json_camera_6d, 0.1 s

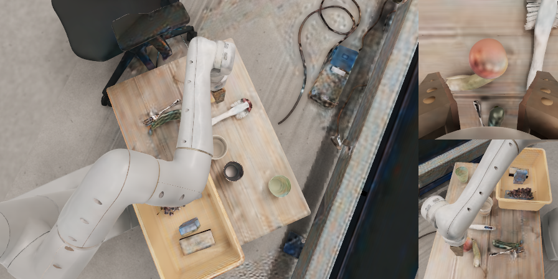R 12 -195 998, -1 12 99, 39 92 -10, 112. Camera 1085, 1 -12 -99
{"arm": {"position": [0.012, -0.195, 0.998], "rotation": [0.921, -0.385, 0.059, 0.389, 0.916, -0.101], "gripper": 0.112}}

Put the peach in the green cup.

{"arm": {"position": [0.012, -0.191, 1.032], "rotation": [0.921, -0.386, 0.057, 0.390, 0.915, -0.101], "gripper": 0.112}}
